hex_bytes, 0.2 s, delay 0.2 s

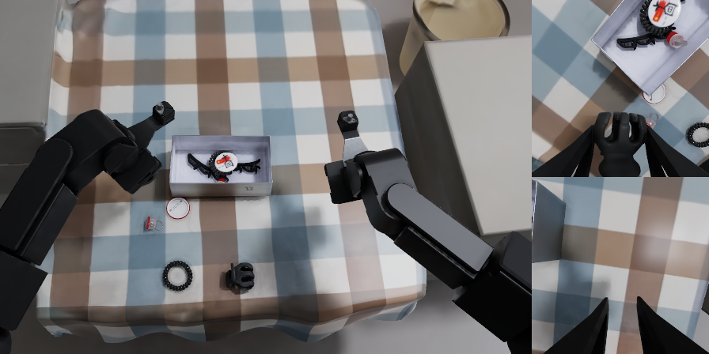R 195 809 342, -8 95 30, 97 0 25, 28. L -154 803 354, 17 97 18, 71 1 -71, 47. Camera 916, 7 92 39, 100 -7 0

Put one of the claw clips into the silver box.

800800800800800800B609318D38518AB7B753DF74
